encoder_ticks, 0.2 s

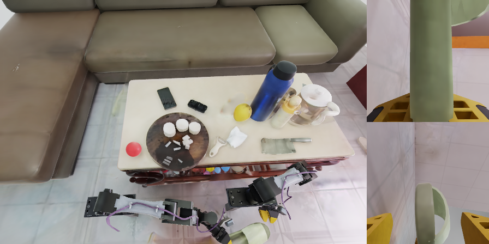R joints -71 203 106 -70 57 74, -91 -472 182, -96 24 -11, -13 -8 99, 60. L joints -99 203 123 66 37 -78, -181 -233 186, -71 -68 -19, -18 -9 98, 16. Camera -107 -3 1290, 53 -3 -85, -6 -100 0
1235,4363,3250,1248,2694,2886,60,927,4361,3450,2803,2469,1157,16

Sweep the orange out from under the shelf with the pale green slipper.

1170,4390,3244,1251,2718,2878,61,927,4361,3450,2803,2469,1157,0
